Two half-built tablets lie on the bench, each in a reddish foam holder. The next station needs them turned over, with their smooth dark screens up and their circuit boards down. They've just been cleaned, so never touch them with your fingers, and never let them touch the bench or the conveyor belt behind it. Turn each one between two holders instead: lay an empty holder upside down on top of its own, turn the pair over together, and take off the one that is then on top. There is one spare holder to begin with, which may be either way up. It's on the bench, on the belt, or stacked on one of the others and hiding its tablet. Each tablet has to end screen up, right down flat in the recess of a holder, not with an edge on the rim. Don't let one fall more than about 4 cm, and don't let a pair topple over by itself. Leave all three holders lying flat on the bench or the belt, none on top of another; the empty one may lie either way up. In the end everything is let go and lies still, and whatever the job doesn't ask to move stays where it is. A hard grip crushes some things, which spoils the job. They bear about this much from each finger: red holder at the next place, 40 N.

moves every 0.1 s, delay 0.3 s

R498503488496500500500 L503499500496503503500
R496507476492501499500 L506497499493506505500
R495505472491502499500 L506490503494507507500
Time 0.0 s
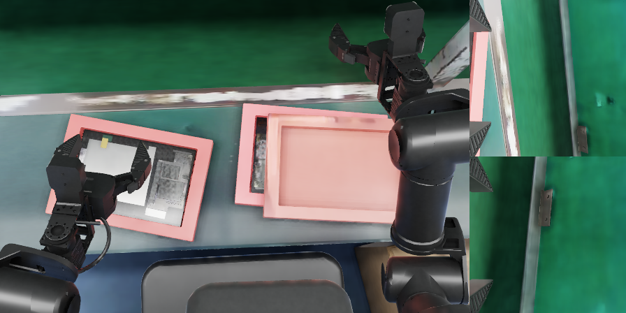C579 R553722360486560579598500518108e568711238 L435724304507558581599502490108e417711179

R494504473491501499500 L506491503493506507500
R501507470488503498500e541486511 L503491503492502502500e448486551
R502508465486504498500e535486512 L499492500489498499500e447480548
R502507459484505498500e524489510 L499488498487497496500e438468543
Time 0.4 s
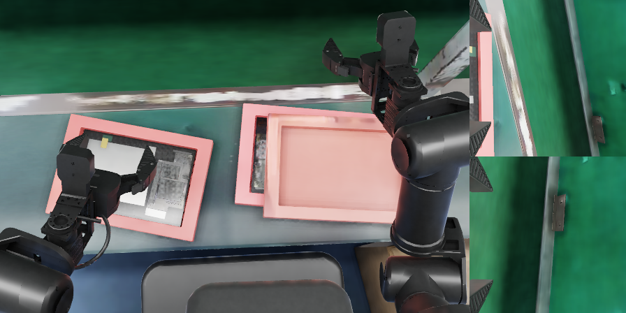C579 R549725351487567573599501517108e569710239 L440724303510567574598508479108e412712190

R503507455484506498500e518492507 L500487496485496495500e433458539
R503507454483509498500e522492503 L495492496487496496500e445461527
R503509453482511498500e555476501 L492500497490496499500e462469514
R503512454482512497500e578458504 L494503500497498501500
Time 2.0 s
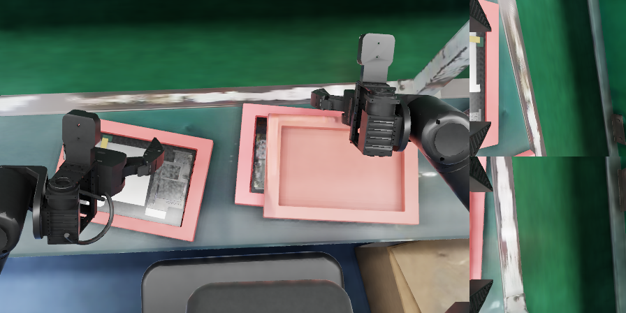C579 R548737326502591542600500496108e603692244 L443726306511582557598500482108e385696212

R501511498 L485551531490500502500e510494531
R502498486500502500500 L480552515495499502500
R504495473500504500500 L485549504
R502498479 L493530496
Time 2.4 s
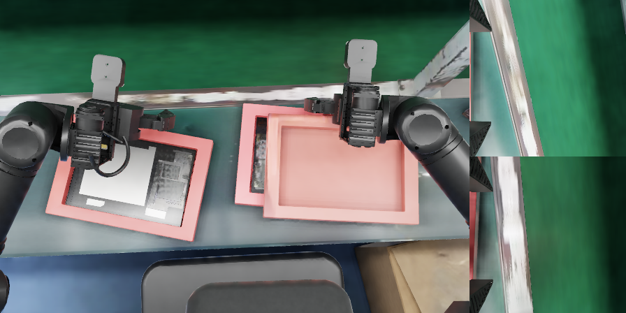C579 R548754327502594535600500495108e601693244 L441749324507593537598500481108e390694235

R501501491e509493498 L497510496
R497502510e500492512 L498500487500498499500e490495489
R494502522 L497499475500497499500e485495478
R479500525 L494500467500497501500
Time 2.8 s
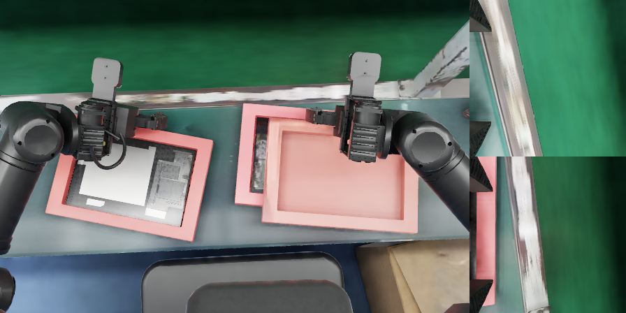C579 R548753321503593536600500492108e602693242 L438761324506593536598501482108e390695233

R467500521 L497501465499497500500
R459501517 L496502464499496500500
R461501517 L496502465499496500500
R473514511e479502515 L497503463499497500500
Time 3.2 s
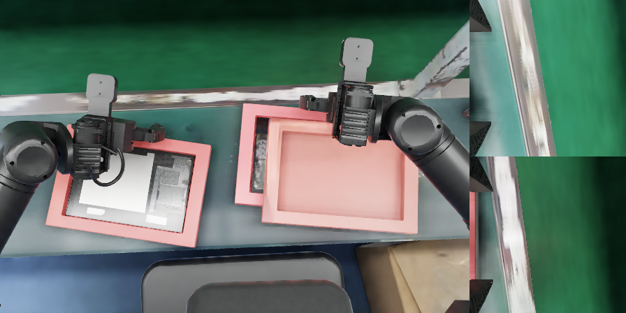C579 R543754328503594535600499491108e598693248 L437760316505593537599500486108e386693227

R484528505e488503505 L496502464499497500500
R495523499 L496503462498497500500
R497508497 L496503462498497500500
R496501486500497500500 L499503476
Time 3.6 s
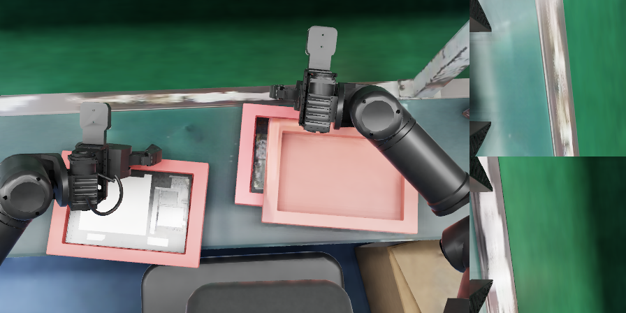C579 R530759334503593536600500492108e588695254 L435759302503593538600500493108e380690214

R493500474500493500500 L500503489e501502492
R492501467499491500500 L500501498e503504497
R492503465499490500500 L500501498
R491504463499490499500 L500501498
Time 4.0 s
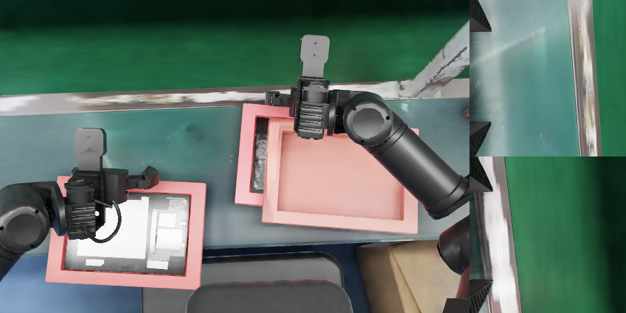C579 R528760331502593536600500495108e588696253 L434759293502593536600500495108e377687207

R491505462498489499500e514498490 L500501498
R490506460498489499500e514497491
R500500500500500500500 L500500500
R500500500500500500500
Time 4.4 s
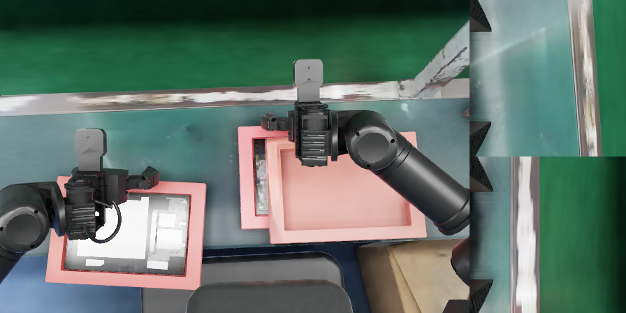C579 R525759319497593537600500508108e593696249 L434759293502593536600500495108e378687206

R501498503
R499500496
R500501499
hold
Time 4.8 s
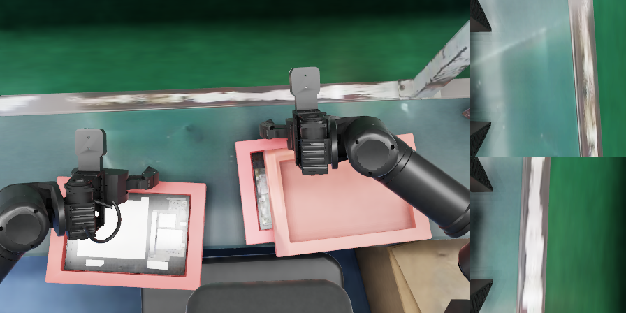C579 R524758317496593538600500510108e594695248 L434759293502593536600500495108e378687206

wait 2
R500500491
R501500483
R502501479
R502501477
R502502476
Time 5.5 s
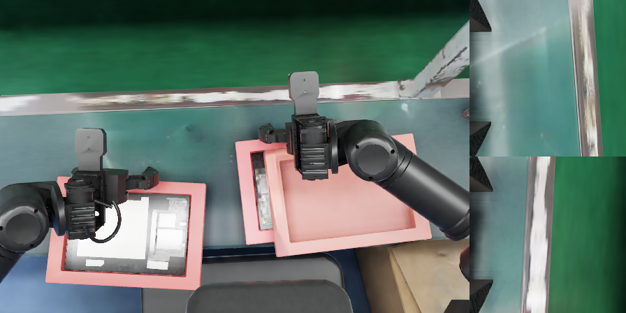C579 R524758315496592538599500510108e595696247 L434759293502593536600500495108e378687206

R502503475
R502503475
R501504474e510496491
R501504473e510496492
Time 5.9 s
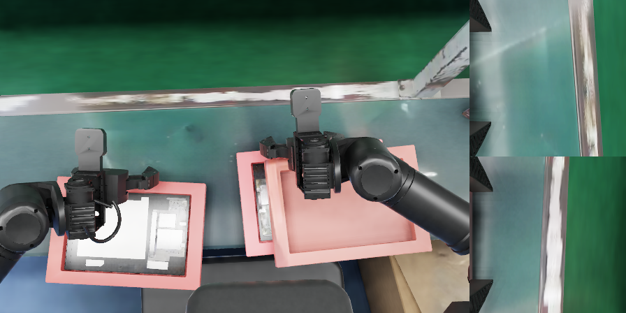C579 R524757307496592539600500510108e599696242 L434759293502593536600500495108e378687206

R501504472
R501505480
R500505489
R500505493
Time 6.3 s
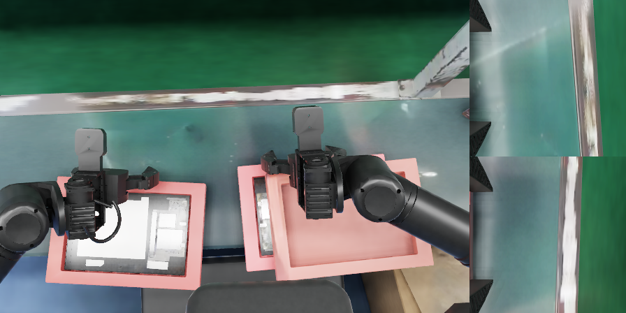C579 R525757299496592539600500509108e602695239 L434759293502593536600500495108e378687206

R501505493
R501505493
R500505493
R500505493
R500505493
R500504500 L500499507
R499502507 L501497514
R501476509498502501500 L504471513
R503449510499505503500 L507448507501500498500
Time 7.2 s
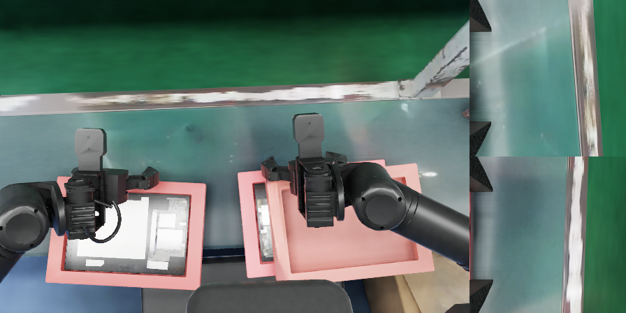C579 R525757298496592539600500510108e602695238 L434760293502593536600500495108e378687207

R511452514500517510500 L526456495501500493477
R519470512498527516500e524484488 L543476482499500488477
R525485505495530518500e528483480 L555491469496501485460
R526489506496530517500 L553495469496500485470
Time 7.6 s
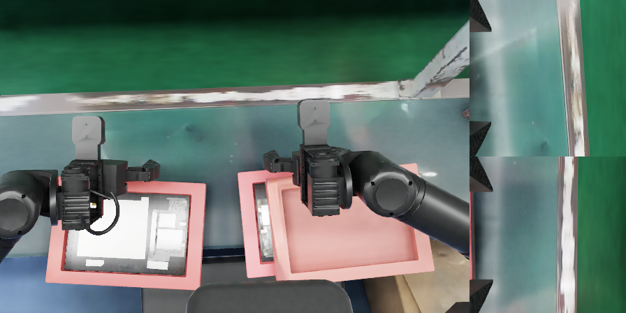C579 R526746300495593536600504503108e603693240 L437748295504594534600497495107e377687211

R525492504495530517500 L555497467496500485461
R525492503495530518500 L557497466495500485473
R527491500497530518500e521483473 L557497466495500485462e514515485
R528492496497530518500e522479470 L555497467496500485473e516515483
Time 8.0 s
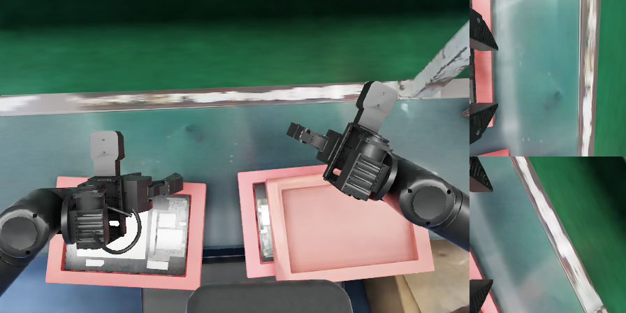C579 R535738303485593535585530457108e613687232 L460744282525592529597475496061e381692206

R530493485500528519493 L555497465496501485466
R532493477503528519493 L556497465495501484477
R533497458506522516486 L534497479496500490486
R533499447511518514488 L511498493498500497500
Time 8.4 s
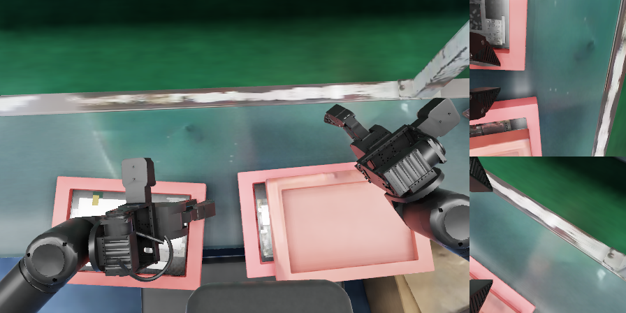C579 R545734304474587543547550427107e620681217 L482743268544587523589455498020e387698199

R534501433516514511483e461454346 L500498502
R539502422519512508487e440424341 L500498502
R543504411520509503482e428398360
R542506405520505499487e425389396
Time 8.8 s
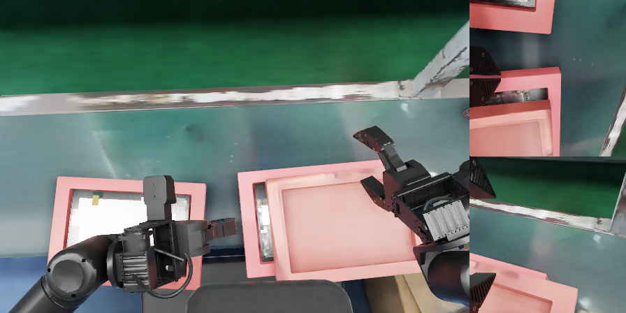C579 R551731292467573560520567429092e618668187 L491743263551584520585448499003e392702195

R536509403519501497482e432403434
R528510408519499497487e447430464
R523510413519498497482e462458480
R519510418518498497488e474482488
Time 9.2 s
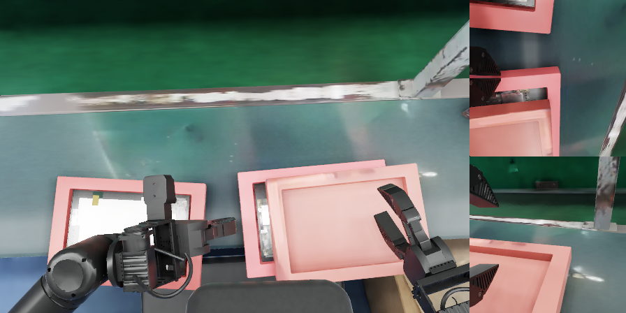C579 R560730271468553579514585449075e602648152 L491743263551584520585448499003e392702195

R517509426517498497482
R516509433517498497487
R511507462510499498491
R505507489e503506501
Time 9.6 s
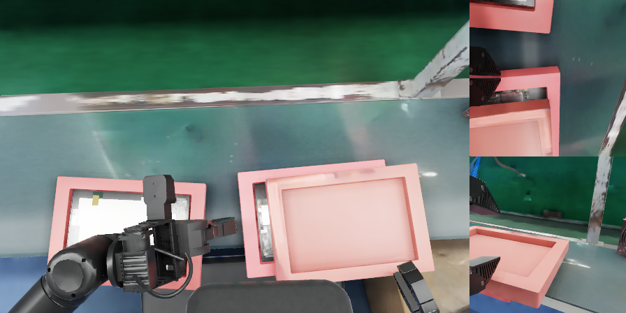C579 R568731236466525591520596481054e587634143 L491743263551584520585448499003e392702195

R501500502e506501502
hold
hold
hold
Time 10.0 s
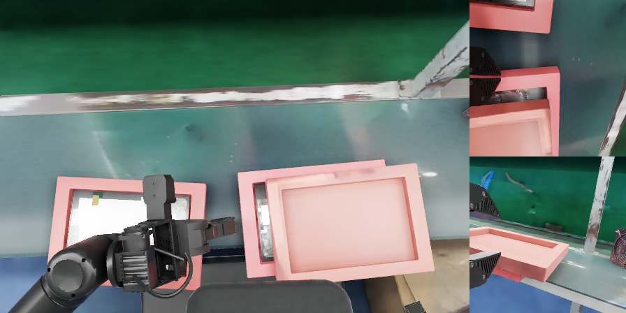C579 R571733226466518592522597489046e584636141 L491743263551584520585448499003e392702195

hold
L501511500
L501523500
Re512498505 L502531497
Re515497507 L502531497
R498501499 L509519496
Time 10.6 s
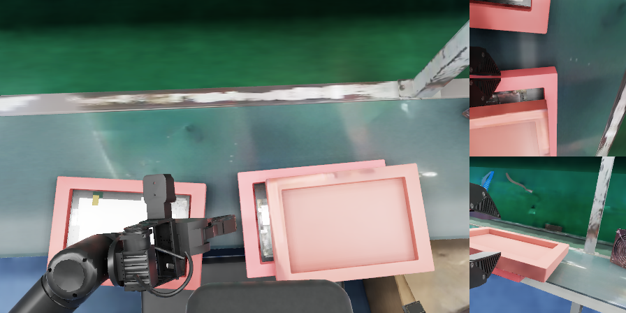C579 R571732227466518592522597489046e586636142 L491746264551583521585448498003e393702195

L516508496499499500500
L524500494500498500500
L526500492500496500500
Re512498506 L531498488499497498500
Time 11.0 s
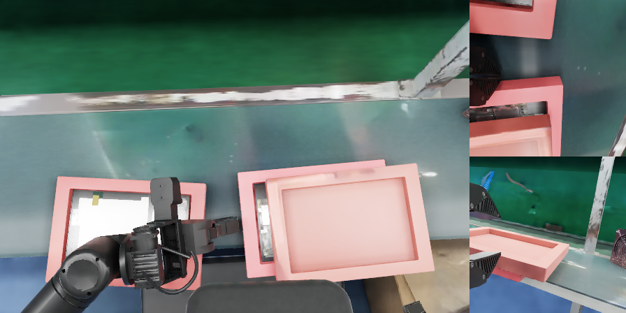C579 R571733226466518592521597489046e588636143 L494754264551583521585448499003e397705193

Re512498506 L531498486498497498500
R498500499 L531499486499497499500
L531499486499497499500
L511485490
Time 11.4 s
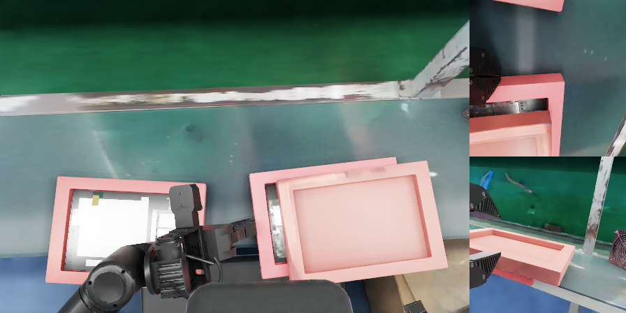C579 R571733227466518592522597489046e590636144 L503754262548584525586449505002e406709189

L490473495e495497496
R499515503503505506500 L472461508e484495505
R498530506507509512500 L468456513
R495539508509510514500 L459462520
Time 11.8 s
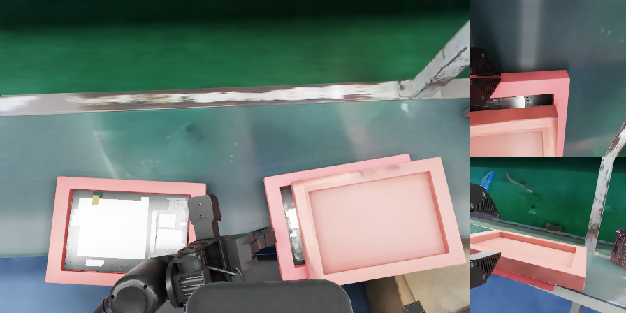C579 R571733226466518592522597489046e590638144 L509750259549584525585448508002e411711187

R495540510509511514500 L452471523
R496525507505507508500 L466487517
R498509505502502502500e501514505 L488496509e486492505
Re506501503 L500500500e494496502
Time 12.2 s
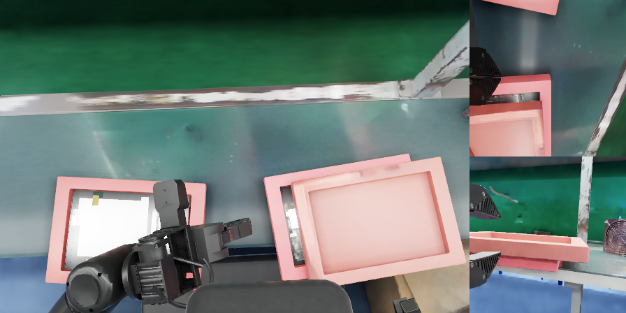C579 R571743228476504597505600497046e588653144 L495734263550583524585447507002e403708192

hold
hold
hold
hold
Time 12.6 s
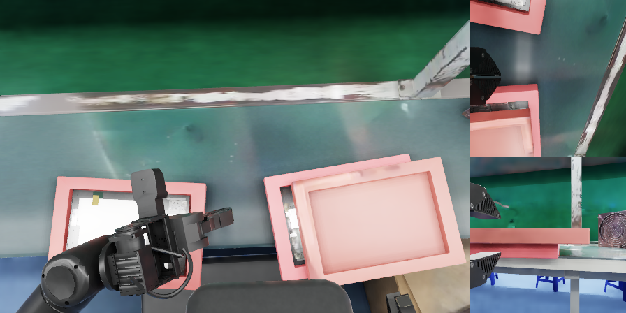C579 R570748229479500598501600500046e586662145 L489732267549584526585448507002e396705194

R493500512500501500500
R486500525500503500500
R485498532500503501500
R490498532
R496498519501500500464e506507505
R499498507501500500464e506503504
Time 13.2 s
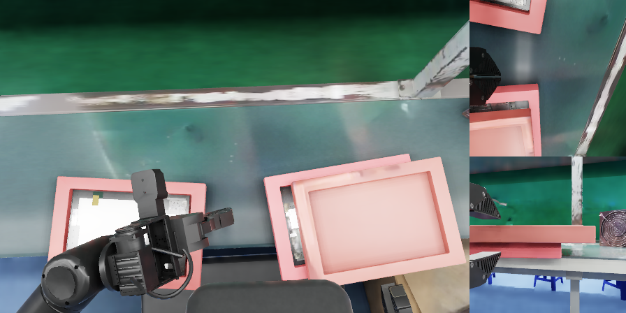C579 R566748237482501598501600499046e585664145 L489732266549584525585448507002e396704194

R499500500500500500472
R499500500500500500487
R499500500500500500485
R499500500500500500485
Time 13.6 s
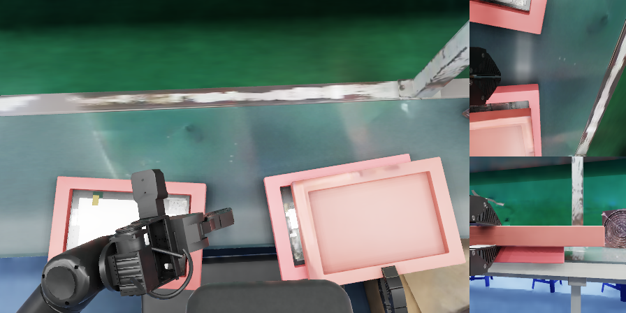C579 R565748242482500598501600500025e585665146 L489732266549584525585448507002e396704194

R500500500500500500485
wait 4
R500487501500500498490
R500474501501500496490
R500457507504500482490
R499448513505500469490
R499444514507501465490e488470489
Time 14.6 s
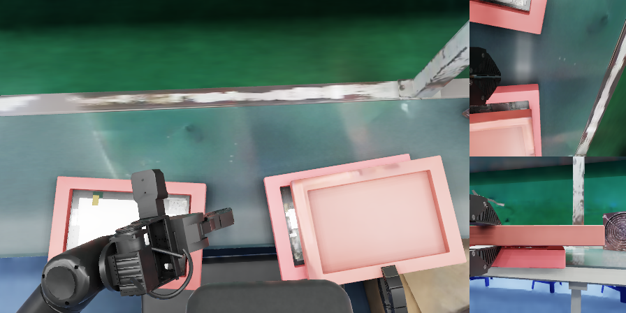C579 R565743242482500598503600501025e584661145 L489732266549584525585448507002e396704194

R499448511507502463490e490475493
R495455508507501463490
R495459506507501463490
R496466505507501463490
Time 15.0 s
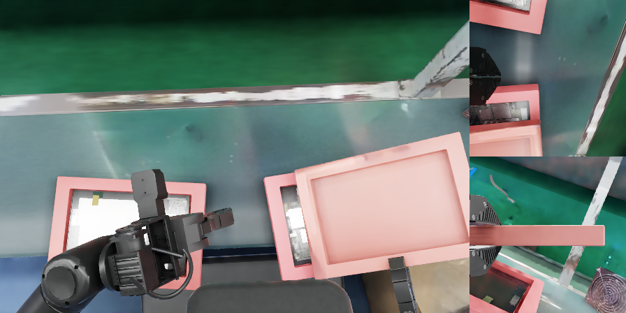C579 R564722248482501598552585509025e578651140 L489732266549584525585448507002e396704194

R498471504507501463490e479495495
R501484502504501478490e501499500 Le500500499
R498490500505500478490
R497495499503500483490e496503499 Le500500499
